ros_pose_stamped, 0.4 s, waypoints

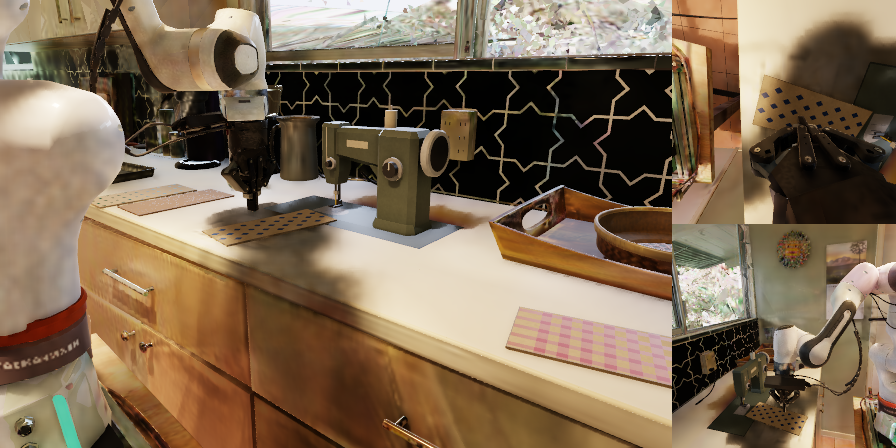R 424 215 55, 3 1 -100, 97 22 3, 0. Camera -74 -563 293, 65 70 -29, 73 -68 0
pose: {position: {x: 0.4242, y: 0.2155, z: 0.0551}, orientation: {x: 0.624, y: 0.781, z: 0.013, w: 0.006}}
gripper: {position: 0.0003}

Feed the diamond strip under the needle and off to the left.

pose: {position: {x: 0.4282, y: 0.2187, z: 0.0431}, orientation: {x: 0.636, y: 0.771, z: -0.001, w: 0.000}}
gripper: {position: 0.0000}
